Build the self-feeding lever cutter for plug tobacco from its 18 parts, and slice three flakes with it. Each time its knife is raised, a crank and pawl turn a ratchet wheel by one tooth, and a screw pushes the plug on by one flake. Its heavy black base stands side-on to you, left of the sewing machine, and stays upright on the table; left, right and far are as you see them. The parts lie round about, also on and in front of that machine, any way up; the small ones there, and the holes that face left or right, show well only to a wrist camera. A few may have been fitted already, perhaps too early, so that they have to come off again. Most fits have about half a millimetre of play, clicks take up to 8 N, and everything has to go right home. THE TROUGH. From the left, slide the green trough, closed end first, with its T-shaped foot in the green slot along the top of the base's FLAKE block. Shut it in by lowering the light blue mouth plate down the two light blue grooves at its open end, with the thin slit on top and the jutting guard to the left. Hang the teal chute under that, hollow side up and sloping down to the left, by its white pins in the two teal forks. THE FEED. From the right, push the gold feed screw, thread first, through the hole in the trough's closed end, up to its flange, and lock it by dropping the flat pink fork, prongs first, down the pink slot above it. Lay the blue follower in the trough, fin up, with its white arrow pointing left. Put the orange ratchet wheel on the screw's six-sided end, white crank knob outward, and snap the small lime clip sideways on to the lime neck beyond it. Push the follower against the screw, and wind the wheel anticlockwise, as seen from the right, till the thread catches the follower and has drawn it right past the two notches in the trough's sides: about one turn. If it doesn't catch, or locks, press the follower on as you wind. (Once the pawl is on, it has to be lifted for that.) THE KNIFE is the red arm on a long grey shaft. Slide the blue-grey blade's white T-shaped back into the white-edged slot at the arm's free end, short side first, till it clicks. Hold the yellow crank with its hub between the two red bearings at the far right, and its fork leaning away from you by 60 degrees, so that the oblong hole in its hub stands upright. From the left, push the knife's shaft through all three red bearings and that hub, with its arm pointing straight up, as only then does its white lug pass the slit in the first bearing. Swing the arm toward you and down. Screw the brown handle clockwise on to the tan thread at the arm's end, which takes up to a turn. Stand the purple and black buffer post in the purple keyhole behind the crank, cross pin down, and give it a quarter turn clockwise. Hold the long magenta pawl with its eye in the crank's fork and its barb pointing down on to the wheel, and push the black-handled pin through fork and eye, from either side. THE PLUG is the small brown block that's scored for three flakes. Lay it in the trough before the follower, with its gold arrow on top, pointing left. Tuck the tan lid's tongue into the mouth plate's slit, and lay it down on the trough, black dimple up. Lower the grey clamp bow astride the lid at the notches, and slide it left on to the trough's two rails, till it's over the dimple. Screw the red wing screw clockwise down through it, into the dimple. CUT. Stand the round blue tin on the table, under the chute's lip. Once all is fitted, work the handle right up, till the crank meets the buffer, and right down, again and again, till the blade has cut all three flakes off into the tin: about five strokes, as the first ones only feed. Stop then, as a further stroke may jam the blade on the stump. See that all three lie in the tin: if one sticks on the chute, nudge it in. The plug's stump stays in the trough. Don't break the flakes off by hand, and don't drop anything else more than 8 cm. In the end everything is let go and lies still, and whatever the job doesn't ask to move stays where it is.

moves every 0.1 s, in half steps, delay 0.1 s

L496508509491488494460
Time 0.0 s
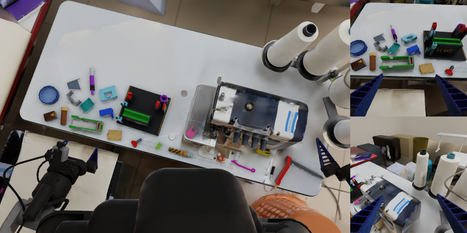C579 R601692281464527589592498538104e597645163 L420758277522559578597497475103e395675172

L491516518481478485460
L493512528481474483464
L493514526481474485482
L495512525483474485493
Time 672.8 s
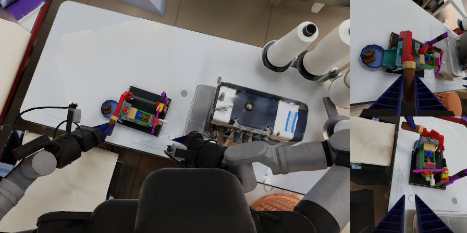C579 R495756277431567528519480596021e601677261 L445757295558563552580443480021e378673213

L503472516479502510490
L506466519470502512490
L509462525466504514490e506474556
L509464527468502512490
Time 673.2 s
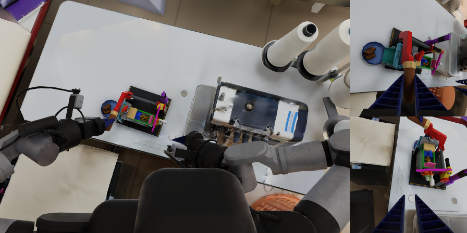C579 R495756277431567528519480596021e601677261 L446751298553576537584446492021e376661230

L508466531468500512490
L509466535466500512490
L511468537466500512490
L511472539466500512490
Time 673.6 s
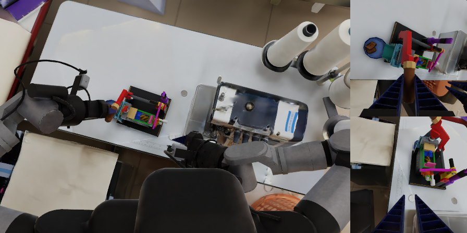C579 R495756277431567528519480596021e601677261 L448745303546587518588452503021e380663242

L512476541465500511490
L512476543465500511490
L511482539469500510490
L511486535473498509490
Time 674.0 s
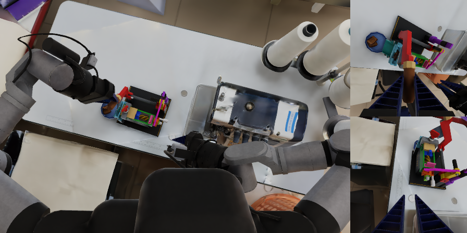C579 R495756277431567528519480596021e601677261 L450741310539592495591462513021e392668260

L508488531477498508490
L507490529479498508490
L504494520489498504490
L502498510
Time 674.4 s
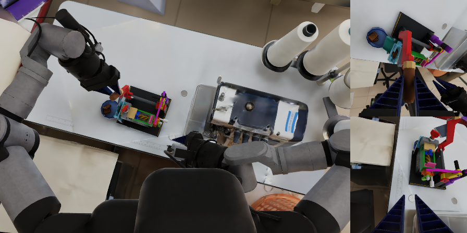C579 R495756277431567528519480596021e601677261 L452739315534592479593470519021e403668270

L496504489517498495490
L489510474533500490490
L486516460536502487490
L488518459535502489490
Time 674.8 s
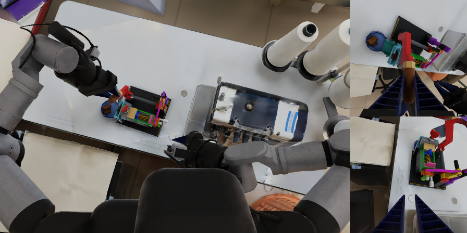C579 R495756277431567528519480596021e601677261 L450740312538592493592463515021e395667263

L489522461535500489490
L489524461537500489490
L489528463535500489490
L490528467532500488490
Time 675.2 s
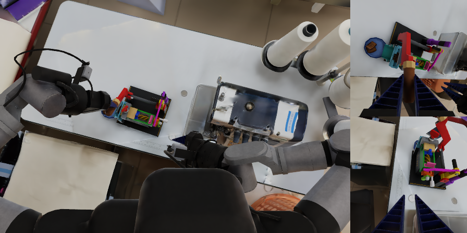C579 R495756277431567528519480596021e601677261 L448745304547586520588452502021e380663242

L491530471530500488490
L493530473531500490490
L492532477533500490490
L492532479532498488490
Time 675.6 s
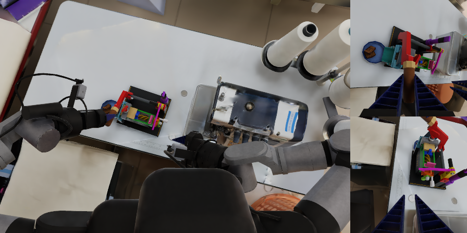C579 R495756277431567528519480596021e601677261 L446751299553576538584447489021e376661230

L495522487521498492490e497520462
L497518493517498493490e500528465
L497518494519498492490
L495518493515496493490
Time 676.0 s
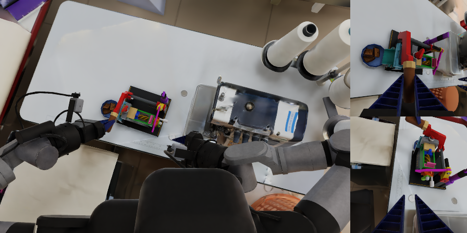C579 R495756277431567528519480596021e601677261 L445755296557566549581445480021e376665221

L497510496511496494490
L498508498509498496490
L498508500509498496490
L498508500507498497490
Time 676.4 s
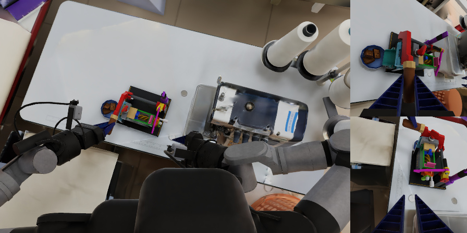C579 R495756277431567528519480596021e601677261 L445758295559561554580444476021e377673213

L498506500507498497490
L498506500507498497490
L498506500507498495490
L498502500506498497490
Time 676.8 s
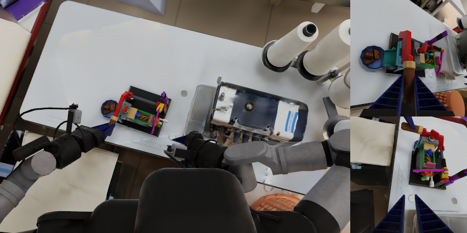C579 R495756277431567528519480596021e601677261 L445759294560557557579444474021e380679207

hold
hold
hold
hold
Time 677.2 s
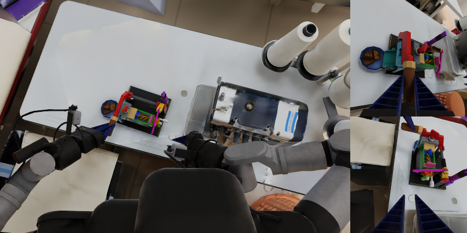C579 R495756277431567528519480596021e601677261 L445759294560555558578443473021e381681204

L498502502500500500516
L498502502500500500516
L498500500500498500513
hold
hold
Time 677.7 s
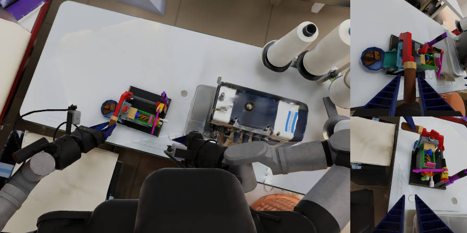C579 R495756277431567528519480596021e601677261 L444759295559555559578444474035e381682204

hold
hold
L487488486
L473476475
L466468470
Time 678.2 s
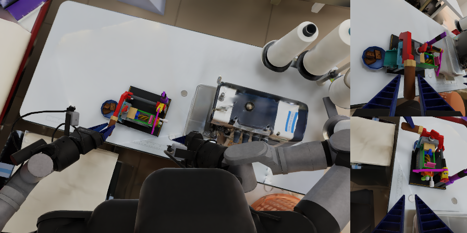C579 R495756277431567528519480596021e601677261 L442757292559555558578444474035e381679201

L466466472
L481480483
L495494495
hold
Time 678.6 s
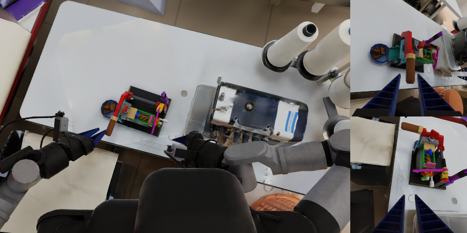C579 R495756277431567528519480596021e601677261 L438753288559555558578444474035e381676196

hold
hold
hold
hold
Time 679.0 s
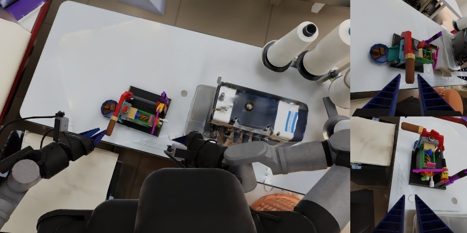C579 R495756277431567528519480596021e601677261 L438753288559555558578444474035e381676196

hold
hold
hold
hold
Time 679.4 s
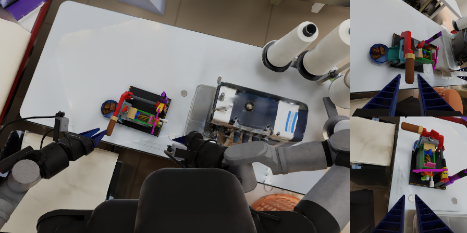C579 R495756277431567528519480596021e601677261 L438753288559555558578444474035e381676196

hold
hold
hold
hold
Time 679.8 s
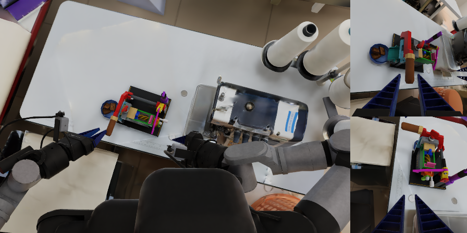C579 R495756277431567528519480596021e601677261 L438753288559555558578444474035e381676196

done
